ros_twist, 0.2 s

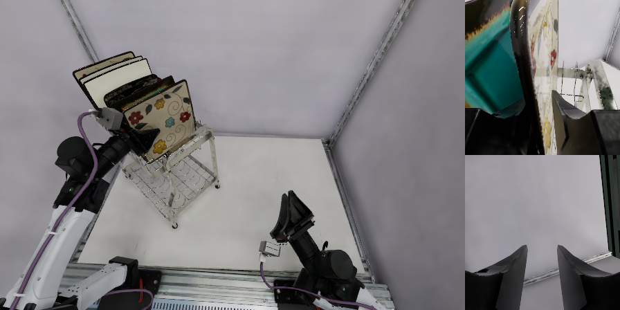R 183 -196 354, 76 56 33, -25 -21 94, 36. L 336 208 450, 85 -50 15, -50 -86 -2, 24. Camera -99 -57 874, 64 3 -77, 6 -100 1

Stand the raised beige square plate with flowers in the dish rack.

right_twist: {linear: {x: 0.000, y: 0.000, z: 0.000}, angular: {x: 0.00, y: 0.00, z: 0.00}}
right_gripper: {position: 0.036}
left_twist: {linear: {x: -0.005, y: -0.001, z: 0.004}, angular: {x: 0.00, y: -0.03, z: 0.00}}
left_gripper: {position: 0.025}
